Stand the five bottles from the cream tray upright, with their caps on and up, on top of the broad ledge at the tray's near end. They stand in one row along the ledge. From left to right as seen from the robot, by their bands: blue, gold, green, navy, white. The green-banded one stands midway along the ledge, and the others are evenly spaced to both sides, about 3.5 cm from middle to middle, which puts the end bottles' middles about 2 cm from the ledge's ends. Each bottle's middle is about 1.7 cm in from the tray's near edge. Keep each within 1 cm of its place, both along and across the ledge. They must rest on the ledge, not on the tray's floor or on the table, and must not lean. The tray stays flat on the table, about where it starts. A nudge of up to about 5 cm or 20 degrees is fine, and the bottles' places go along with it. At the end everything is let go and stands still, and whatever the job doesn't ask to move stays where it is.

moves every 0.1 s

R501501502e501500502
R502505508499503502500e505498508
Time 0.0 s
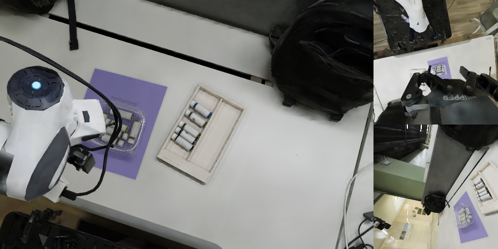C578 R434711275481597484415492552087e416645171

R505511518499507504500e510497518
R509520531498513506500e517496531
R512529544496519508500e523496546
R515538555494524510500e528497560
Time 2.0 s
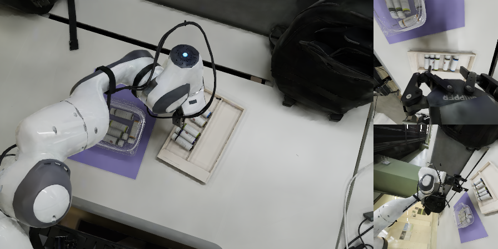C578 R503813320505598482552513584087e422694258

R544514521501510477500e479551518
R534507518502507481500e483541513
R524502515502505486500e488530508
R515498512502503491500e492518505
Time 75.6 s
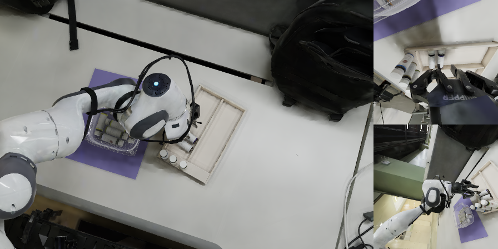C578 R503821307523596483558500581039e405698258

R499502496
R498502496
R497502495
R495503493
R495503493
R494505492
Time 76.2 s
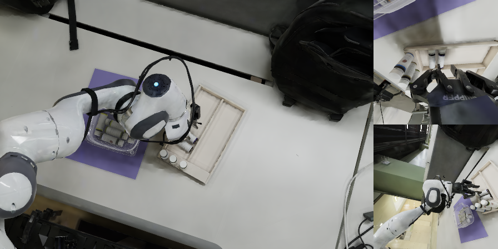C578 R503822306524595482558500581039e405698259

R493507491
R493507492
R493508494
R494509495
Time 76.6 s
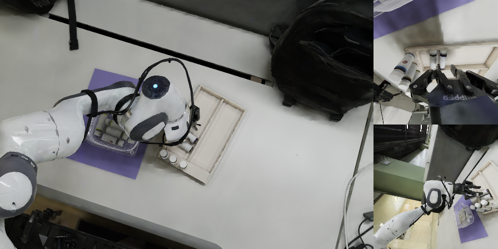C578 R503823305524595482558501582039e404699259

R494509496
R495511497
R496512498
R496512498
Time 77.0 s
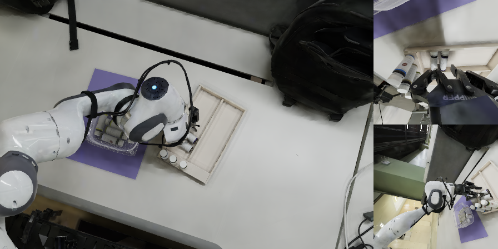C578 R502826304525595481558501582039e404700259

R497512499
R497512501
R497510502
R497510503
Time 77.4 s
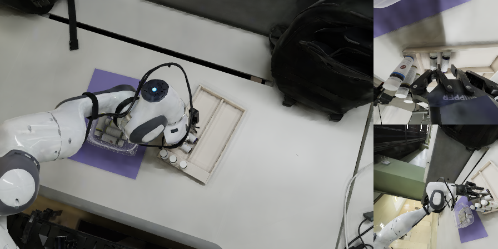C578 R503828304525595481558501582039e405701260

R497509503
R497507504
R496506503
R496505503
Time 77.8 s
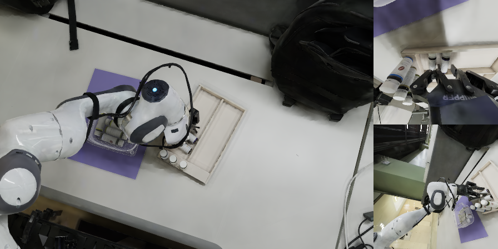C578 R503829304525595481558501582039e405702260

R496505503
R496505503
R497504502
R498502501
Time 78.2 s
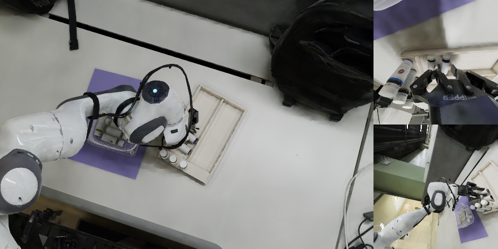C578 R502830304524595482558500581039e405702260

hold
hold
hold
R500499501500501500461
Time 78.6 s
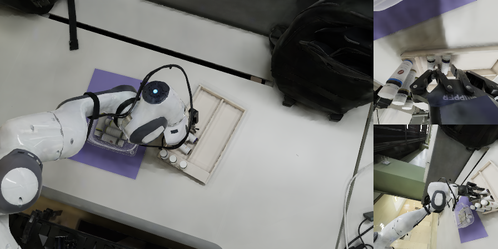C578 R502830304524596483558500581037e405702260

R500499500500501500461
R500499500500501500464
R500499500500501500477
R500499500500501500478
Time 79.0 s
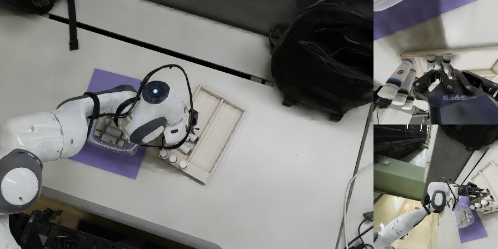C578 R502830304524596483558500581022e405702260

R499499500500501500478
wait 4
R499495500
R498491500
R498484500
R497478499
R496470498
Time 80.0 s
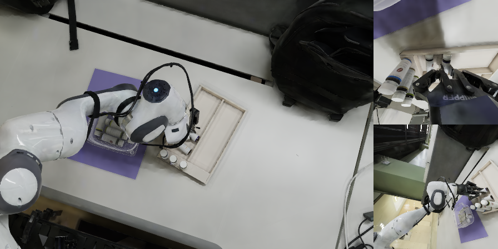C578 R503828305524596484559499581022e405702260

R494464497
R492470495
R491479492
R491487489
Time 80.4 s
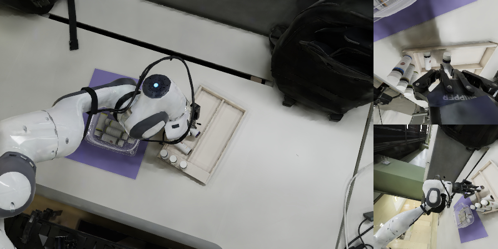C578 R503822308524596485559498580022e404699259

R492491486497499501490
R493492486497499500490
R493492487497499500490
R493492490
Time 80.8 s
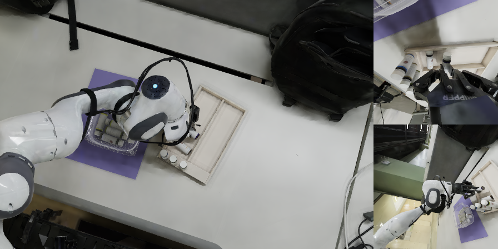C578 R502821306524596484559499581022e403698258

R495493494
R497495497
R500498499
hold
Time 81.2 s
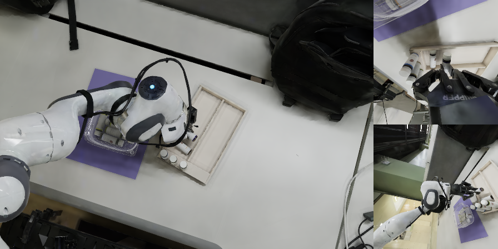C578 R501819304524596483559500581022e403695257

R502501501
R502502502
R502502502
R502502502
R502502502
R502502502
R502502502
R502502502
R502502502
R502502502
R502502502
R502502502
R502502502
R502502501
R502502500
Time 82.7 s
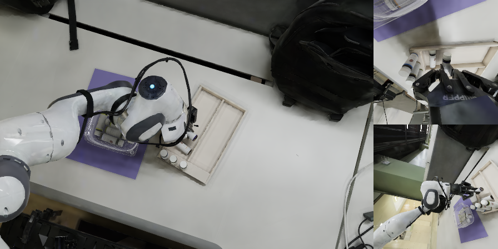C578 R501819304524596483559500581022e403696257

R502502500
hold
hold
hold
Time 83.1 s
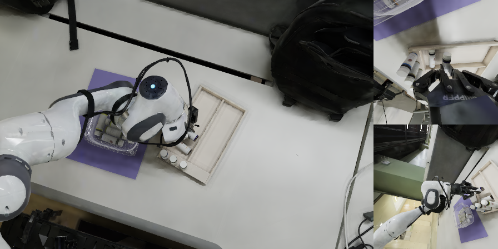C578 R502820304524595483559500581022e404696257

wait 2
R502498498502499506490
R505497496504498511490
R509495492508496518490
R510491490511494525490
R508486490514493529490
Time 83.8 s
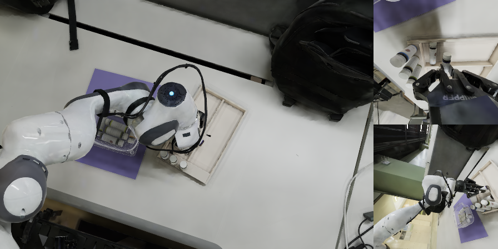C578 R507821300513598484557505582022e413694258

R505481491516493531490
R501479493518493531490
R498480494518493530490
R495482494518493529490
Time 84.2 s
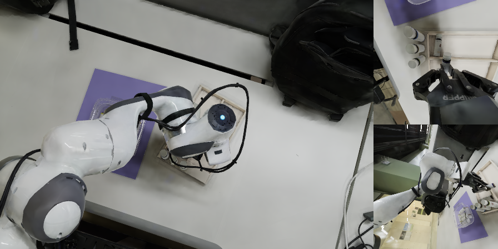C578 R511818293485599495550511586022e432686254

R495484493517493528490
R494486493517493527490
R495486493517494527490
R495487493518494526490
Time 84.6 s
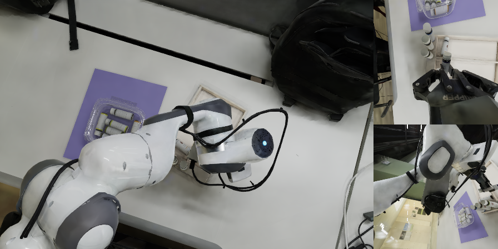C578 R512815287459591504542515590022e447684249

R495487493518494526490
R495490492518494526490
R495493491517494525490
R493498491517494525490
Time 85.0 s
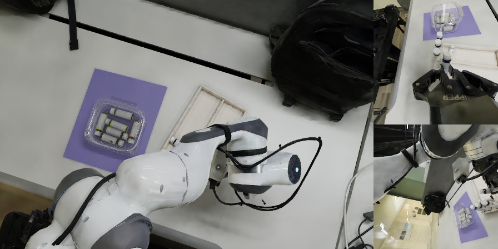C578 R511810280436576513534513593022e462687243

R492501492516494525490
R488505494516494525490
R486507496516494525490
R484510500517494525490
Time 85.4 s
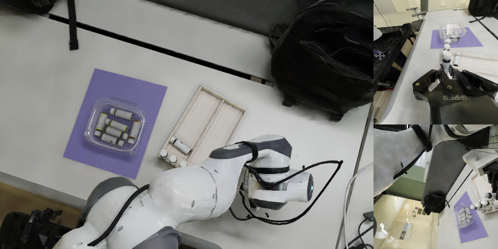C578 R507811274418555517527511596022e474697239

R484512504517494524490
R489510508514495517490
R493511511513496514490
R494509513512497512490
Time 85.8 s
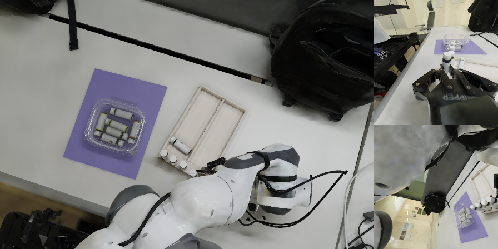C578 R504814271409537516521507598022e482709235

R495505514511498510490
R497506514509499507490
R499507513508500504490
R499506513508501502490
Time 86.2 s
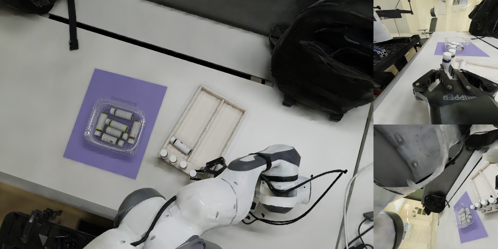C578 R503817272406532515518506598022e485716234

R499505513507502502490
R498505513507502502490
R498504513507502502490
R498502513507502502490
